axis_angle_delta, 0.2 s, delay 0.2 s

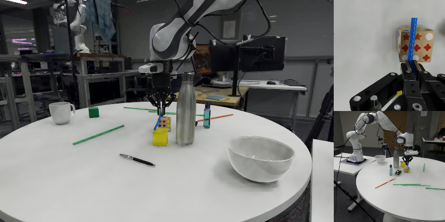R 681 -19 80, 1 2 -100, -86 -51 -1, 7. Camera 196 605 285, 57 -78 -24, -81 -59 0

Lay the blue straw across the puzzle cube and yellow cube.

position: 0.2 0.0 -1.2; rotation: -0.94 0.01 0.35 1.8; gripper: 0.0
